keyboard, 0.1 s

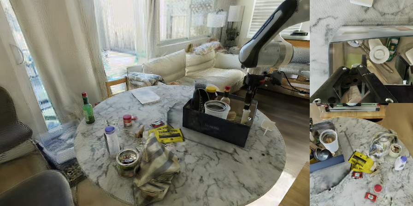R 452 413 760, -2 100 1, -60 -1 -80, 50. Camera 526, -1 46 89, 100 2 0

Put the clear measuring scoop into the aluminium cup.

> d2 r7 s1 e4 x1
